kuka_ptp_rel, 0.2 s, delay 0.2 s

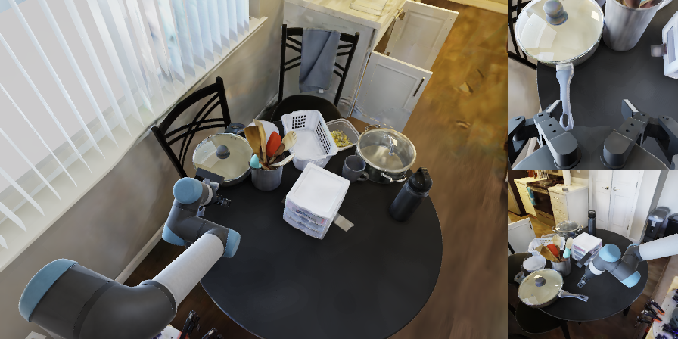R joints -167 -80 119 -158 -89 1, 536 263 177, 46 12 -88, 21 -98 -2, 85. Camera 92 -227 1231, 48 34 -81, 58 -82 0

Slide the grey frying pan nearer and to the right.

PTP_REL {A1 0.38, A2 0.29, A3 0.08, A4 -0.67, A5 0.02, A6 -0.17}
